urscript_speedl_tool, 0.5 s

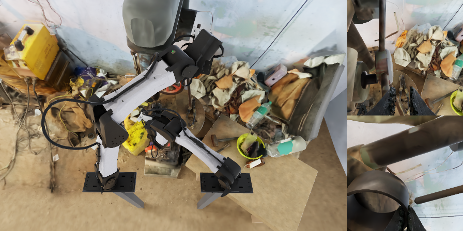R -89 958 615, 12 3 99, 35 -94 -1, 5. L 94 511 541, 22 58 79, 96 0 -27, 16. Camera 1338, 0 86 51, 100 0 0

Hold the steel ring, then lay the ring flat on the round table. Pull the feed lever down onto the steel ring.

speedl(in_tool([0.013, -0.001, 0.000, -0.02, 0.00, -0.48]), a=5) # right
rq_move(255) # right
speedl(in_tool([0.000, 0.000, 0.000, 0.00, 0.00, 0.00]), a=5) # left
rq_move(213) # left
